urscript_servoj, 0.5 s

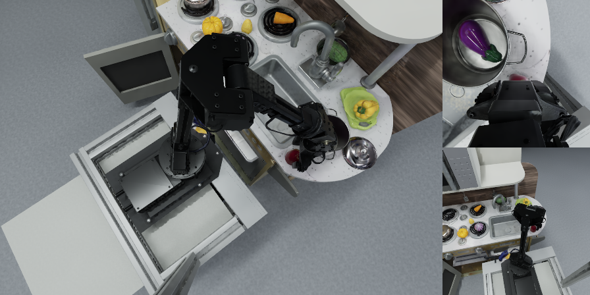R joints -33 12 35 3 42 9, 238 -144 102, 1 0 -100, -68 -74 -1, 48. Camera -4 -153 675, 16 22 -96, 81 -58 0
servoj([-0.5775, 0.2153, 0.6070, 0.0490, 0.7295, 0.1555])
rq_move(7)

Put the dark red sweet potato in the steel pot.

servoj([-0.5774, 0.2234, 0.6116, 0.0426, 0.7200, 0.1622])
rq_move(255)
